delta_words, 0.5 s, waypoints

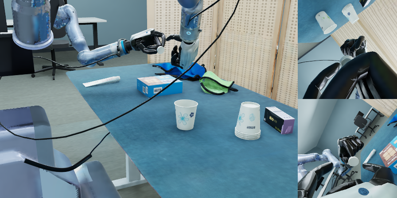R 79 173 1095, -52 -9 85, 42 84 35, 55, tips 2 92 122, -7 137 145, -19 81 100, -37 87 96, -48 85 69. L 39 188 1146, 47 20 -86, 77 -58 28, 25, tips 1 96 113, 16 120 143, 23 81 93, 34 84 74, 48 88 61. Camera 403, 0 31 95, 100 0 0

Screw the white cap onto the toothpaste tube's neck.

R left 9 away 19 tipaway 0 close 2t500500500i500500500 L up 12 away 5 tipnear 5 ccw 2 close 5t500500500r500500500
